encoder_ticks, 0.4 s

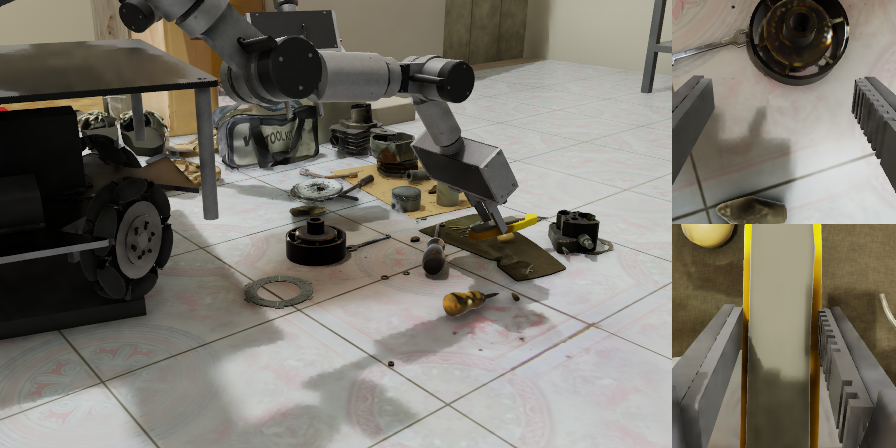R joints 134 -88 -106 -41 10 49 3, 612 -243 73, 57 6 -82, 12 -99 1, 26. L joints -121 -94 143 -90 -41 87 34, 394 21 228, -5 -49 -87, -100 9 0, 49. Camera -79 -1089 484, 40 84 -36, 90 -43 0
3577,1044,845,1586,2165,2609,2079,26,677,979,3671,1021,1584,3035,2439,49

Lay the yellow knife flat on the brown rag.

3575,1042,845,1602,2163,2587,2086,0,677,979,3671,1021,1584,3035,2439,50
